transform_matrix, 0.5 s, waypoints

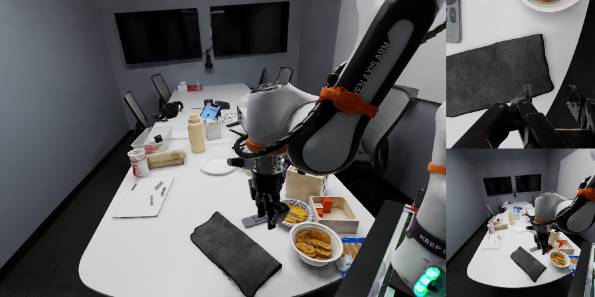R 318 166 210, 2 -4 -100, -94 35 -4, 44. Camera 65 522 624, 68 -60 -43, -69 -72 -8
matrix: -0.353 -0.935 0.025 0.318 -0.935 0.352 -0.037 0.166 0.026 -0.036 -0.999 0.210; gripper: 0.044

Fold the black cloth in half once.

matrix: -0.079 -0.997 0.000 0.332 -0.997 0.079 -0.003 0.189 0.003 -0.001 -1.000 0.066
